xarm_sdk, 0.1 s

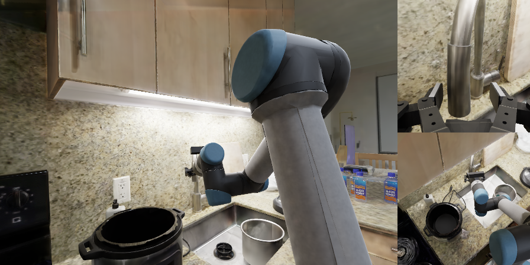R 643 -175 409, 77 -47 -44, -52 -85 0, 56. Camera 40 396 599, 72 -70 0, -70 -72 -2
arm.set_servo_cartesian([642.9, -174.7, 408.6, 179.5, -64.0, -30.8])
arm.set_gripper_position(563)

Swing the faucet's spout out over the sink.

arm.set_servo_cartesian([610.7, -240.1, 405.4, 179.7, -64.0, -20.7])
arm.set_gripper_position(533)
